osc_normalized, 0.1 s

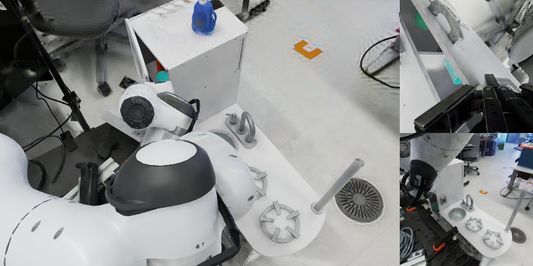R 401 327 317, 25 69 -68, -54 69 49, 0. Camera 225 -308 1113, 27 45 -86, 86 -51 0

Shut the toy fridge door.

[0.032, -0.003, -0.002, -0.013, -0.016, -0.009, 0.99]
